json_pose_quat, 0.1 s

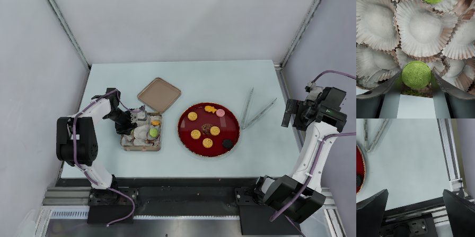R 225 -424 229, 55 -15 -82, -26 -97 0, 85. L 306 269 54, 7 -40 -92, -99 -15 -1, 42. Camera -175 0 967, 51 3 -86, 1 -100 -3
{"right": {"position": [0.225, -0.424, 0.229], "rotation": [0.041, 0.947, -0.124, 0.295], "gripper": 0.085}, "left": {"position": [0.306, 0.269, 0.054], "rotation": [0.131, 0.742, -0.638, 0.157], "gripper": 0.042}}

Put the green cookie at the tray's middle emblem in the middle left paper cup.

{"right": {"rotation": [0.040, 0.947, -0.124, 0.295]}, "left": {"position": [0.305, 0.269, 0.056], "rotation": [0.133, 0.743, -0.638, 0.154], "gripper": 0.032}}
